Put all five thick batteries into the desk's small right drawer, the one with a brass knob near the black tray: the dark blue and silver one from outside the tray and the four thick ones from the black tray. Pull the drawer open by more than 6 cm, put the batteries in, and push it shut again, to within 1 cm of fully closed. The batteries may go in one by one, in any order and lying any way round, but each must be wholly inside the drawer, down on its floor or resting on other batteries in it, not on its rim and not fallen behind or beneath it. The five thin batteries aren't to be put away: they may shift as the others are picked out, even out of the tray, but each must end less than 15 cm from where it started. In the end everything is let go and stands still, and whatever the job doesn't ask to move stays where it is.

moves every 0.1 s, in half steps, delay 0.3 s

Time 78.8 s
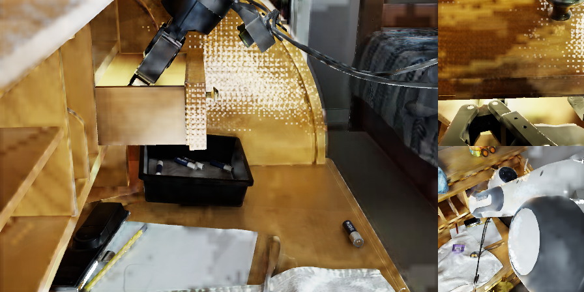C522 R472552421441581499501500400065e606449395

R504500499
R504500499
R504500499
R504500499
R504500499
R504500499
R504500499
R504500499
R504500499
R504498499
R504498501
R504498501
R504498501
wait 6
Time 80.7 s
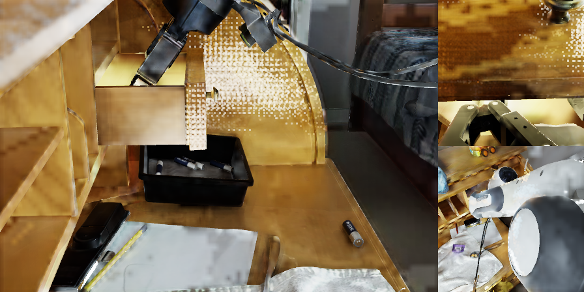C522 R472552421442581500501500400065e607449395

hold
R506474499
R514450498
R533430497
R553422494501498496500
R578424489499496492500
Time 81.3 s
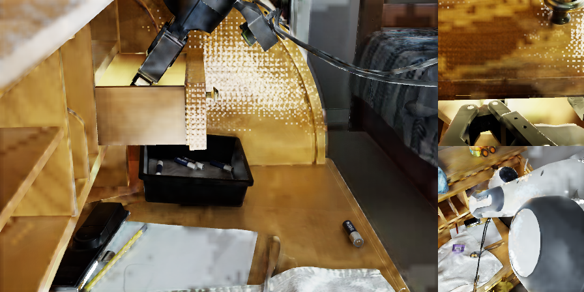C522 R473551421441581500501500400065e608448395

R599430484499496490500
R610454484499494490500
R615476485501494490500
R617512485501494490500
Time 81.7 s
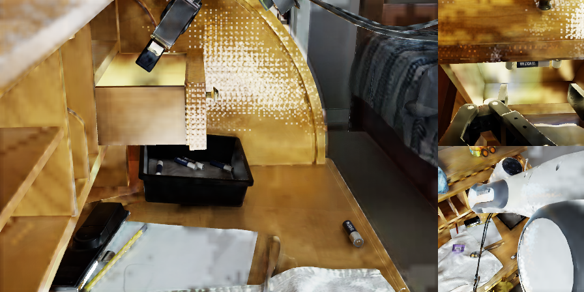C522 R479539421442581499501500400065e616441392

R615536487501496492500
R609564488501496494500
R602582491502494498500
R592592492504494501500
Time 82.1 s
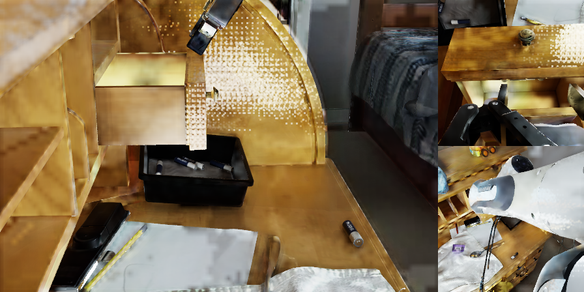C522 R495537419446584498503499400065e626434385

R584596492501494504500
R574594491501494506500
R568596492499494508500
R566598494499494508500
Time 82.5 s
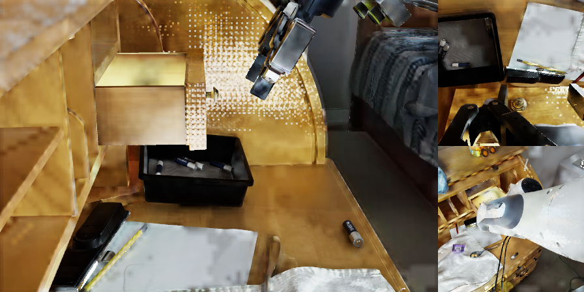C522 R514551417452587498504500400065e632432384

R563602495499494508500
R552594494499492508500
R542588490499492508500
R524568491499492508500
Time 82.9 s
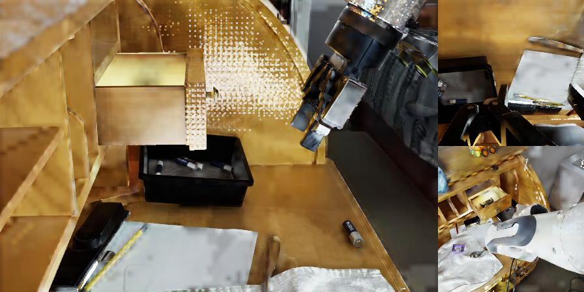C522 R529567416454589497505500400065e634434389

R511554496499494508500
R492530499501494508500
R481514503503496509500
R475504504503496509500
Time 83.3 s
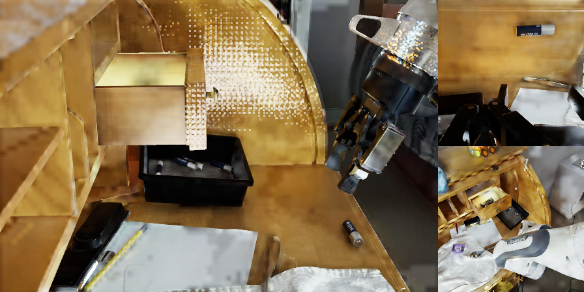C522 R540580414454589496507498400065e636439398

R473500504503496509500
R475500506503496507500
R475500506503496507500
R479502505501496506500
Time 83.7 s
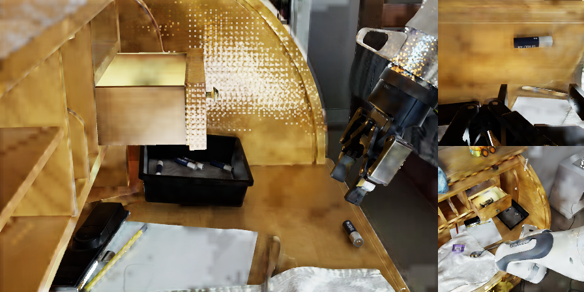C522 R542583414454588495507498400065e636442401

R483502506
R487502506
R493500507
R495500503
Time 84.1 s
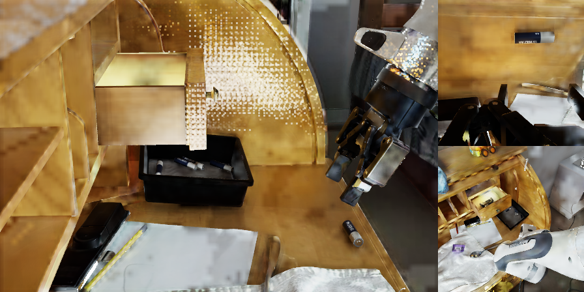C522 R540583414452588495508499400065e635442402

hold
hold
hold
hold
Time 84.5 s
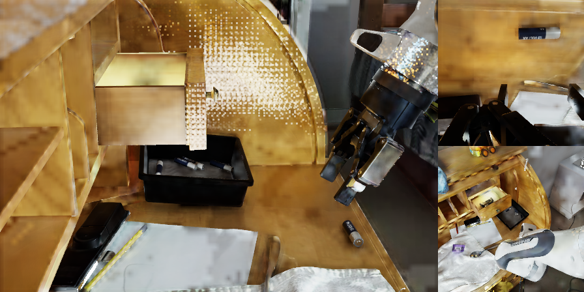C522 R539583415450587494509499400065e636444404

R504498499
R504498501
R504498501
R504498501
R504498501
R504498501
R504498501
R504498501
R504498501
R504498499
R504500499
R503500496
R503500496
R503500496
hold
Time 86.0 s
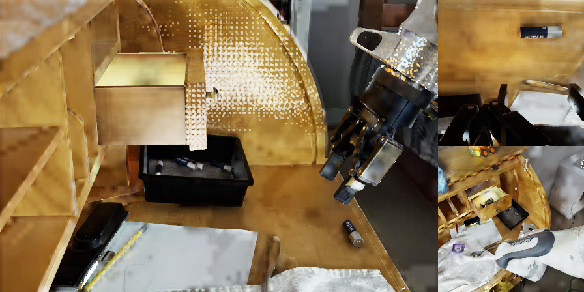C522 R539583415451587495509499400065e636444404

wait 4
R514518498500502498500
R529534496
R529536496501502496500
R529542498
R523542497
R518542499504498501500
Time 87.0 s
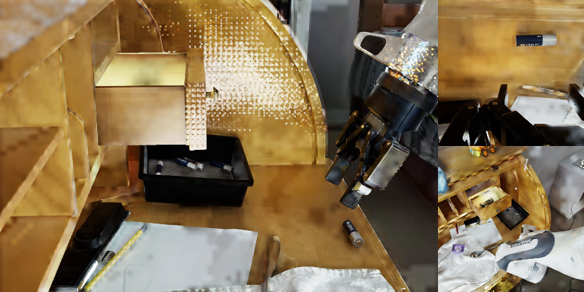C522 R541585414452588494509498400065e636444404

R510538498
R502538498
R496536497
R492536497
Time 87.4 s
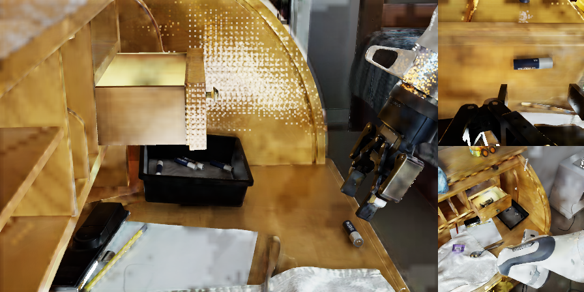C522 R547589414455589495507498400065e635445404

R492534499
R488534500
R486534502
R483534504
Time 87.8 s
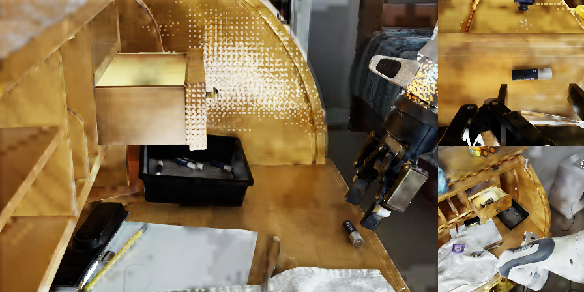C522 R548592413455589495507498400064e634447406

R483530506
R485526506
R487522508
R489520508
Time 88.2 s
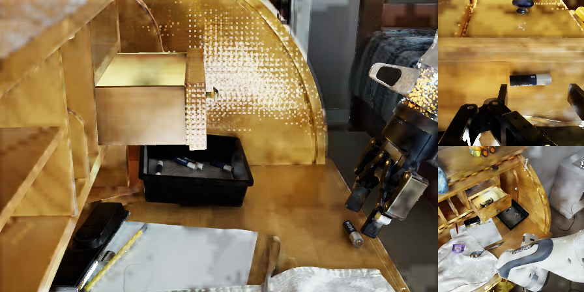C522 R548595412455589495508498400064e633448408

R489520506
R489518506
R490518502502498502460
R491514503500500502460
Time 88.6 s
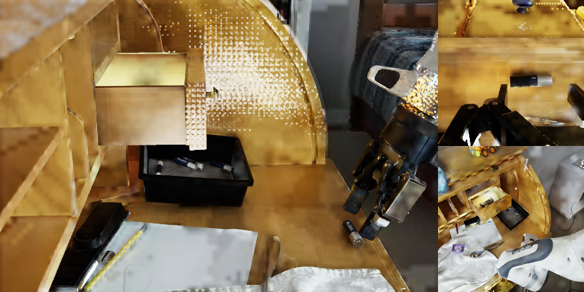C522 R547595413455589495508498400065e632450409

R496508501500500502460
R498502502500500500460
R502498500500500500460
R504498501500500498460
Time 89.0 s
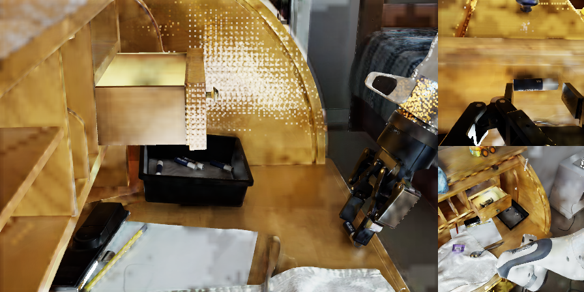C522 R546597413454588495509499400051e631452411

R504498499500500498460
R504498499
R504498499
R504498499
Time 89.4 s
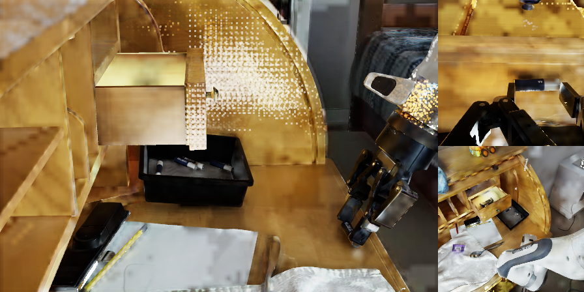C522 R545598413453588495509499400048e631453411

R504498499
R504498499
R504498499
R504498499
R504498499
R504498499
R504498501
R504498501
R504498501
R504498501
hold
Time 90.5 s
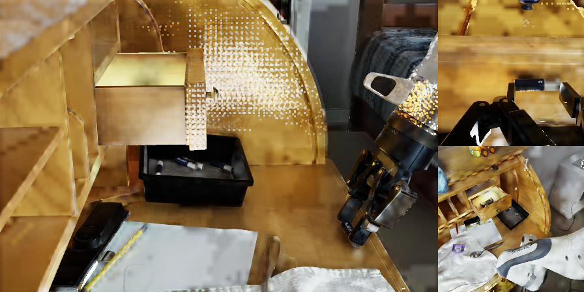C522 R545598413453588495509499400048e631452411

hold
hold
hold
hold
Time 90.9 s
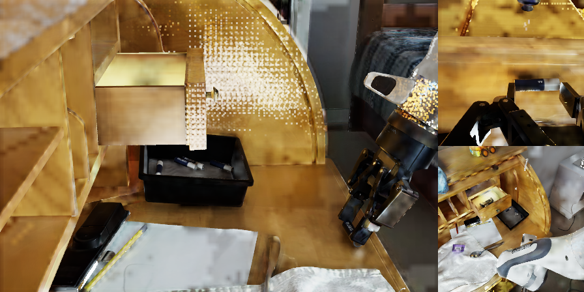C522 R546597413454589495509499400048e631452410

hold
R502482500
R504464501
R485438504497502504490
R469418505497504504490
R444396508497506506490
R428380509497506506490
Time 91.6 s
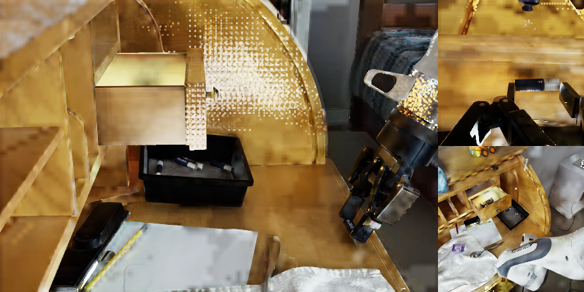C522 R546596413454589495510500400048e631450409

R413370511497506506490
R409366517499508506490
R408364521499508506490
R408366523499508506490
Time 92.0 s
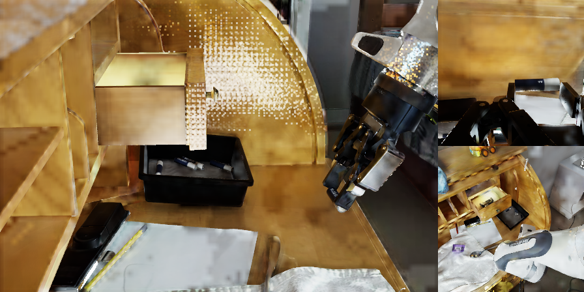C522 R538582413452587494510499401048e635443402

R405366524499510506490
R405364526499510506490
R401364526499510506490
R399362527499510506490
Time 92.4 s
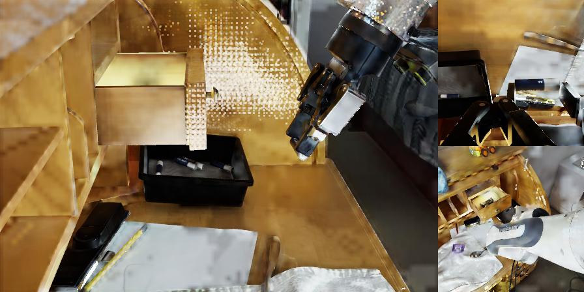C522 R524564414449586495509499400048e636436392

R395370527499510506490
R391378528499508508490
R389404524499508508490
R389430524499508510490
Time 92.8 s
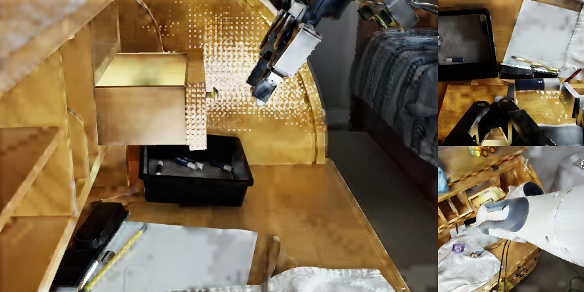C522 R510546415448585496508500400048e633432384

R416458524499508508490
R419488526499508508490
R417510528499508508490
R429516526497506508490
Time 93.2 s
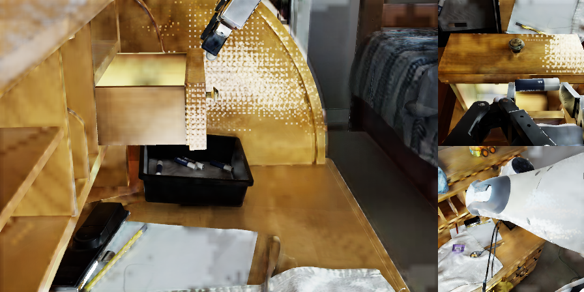C522 R497535416446584497506501400048e629431381

R423536525495506509490
R423552527494506511490
R423562529496508512490
R438552523494506511490
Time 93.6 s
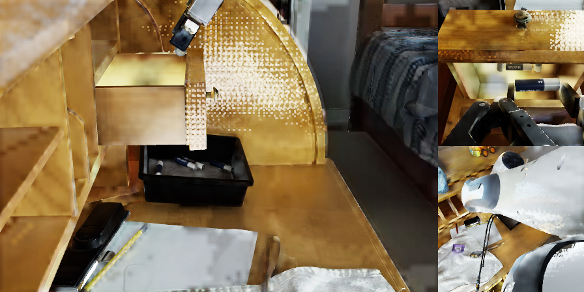C522 R487534417445583500504503400048e622434383

R444552520495506509490
R452546521495504507490
R456544522497506508490
R459540520497504508490
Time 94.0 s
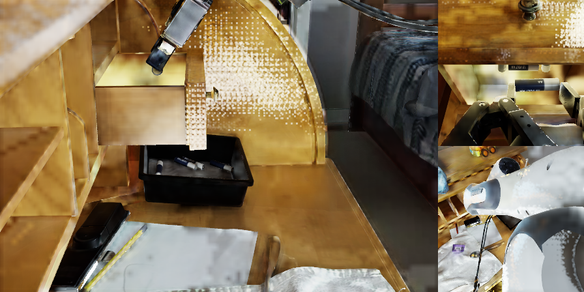C522 R480540418443582500503502400048e615439388

R463538519497504506490
R467534517497504506490
R469532518499506506490
R471532518499506506490
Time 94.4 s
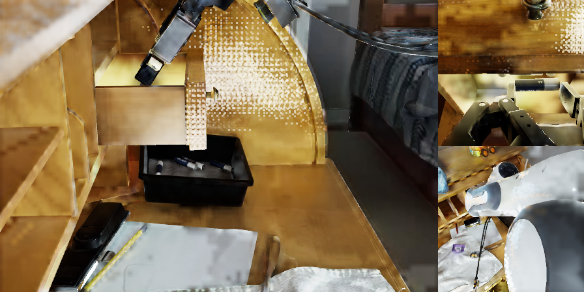C522 R477544418442581500503502400048e612442390

R471532516499504506490
R473530516497504506490
R477526517497504506490
R479522517497504504490
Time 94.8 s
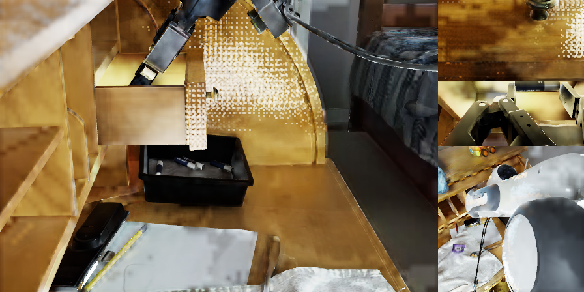C522 R475548419442581500503502400048e609444391

R481518517499504504490
R483516516499504504490
R483516516497504504515
R485516516497504504515
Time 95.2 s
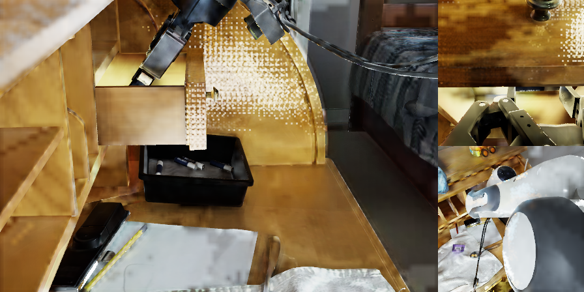C522 R474549419442581500503502400048e608446392

R486516514497504504515
R490512511497502504510
R493508505
hold
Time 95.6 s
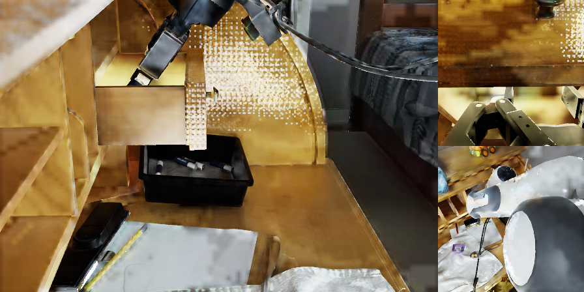C522 R473549419441581500502502400053e608446393

R500496500
R502492498
R503494496
R505494495
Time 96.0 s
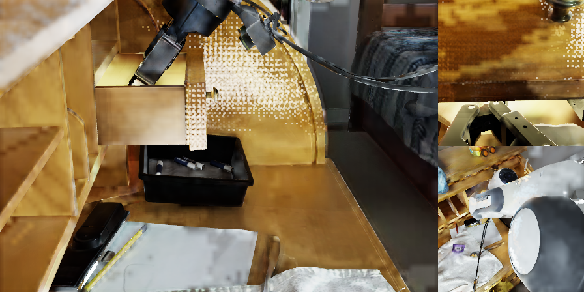C522 R471552421440580500501501400063e606449395

R505496495
R507496497
R508498499
R508498501
